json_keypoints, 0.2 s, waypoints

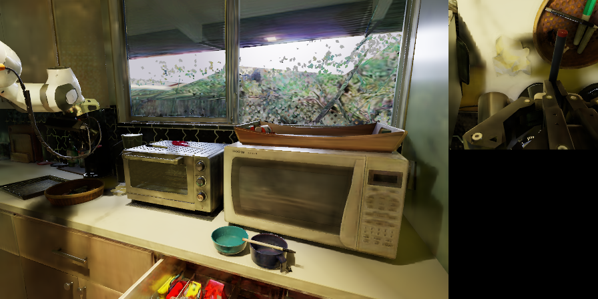R 631 413 268, 36 25 -90, -35 93 11, 7. Camera 33 -602 438, 86 48 -18, 48 -87 -1
{"arm": {"points": [587.6, 383.9, 376.1, 635.6, 400.7, 266.6, 626.0, 425.9, 269.6]}}

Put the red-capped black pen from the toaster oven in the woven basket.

{"arm": {"points": [570.3, 419.3, 362.9, 619.2, 435.7, 254.1, 613.3, 454.8, 256.2]}}
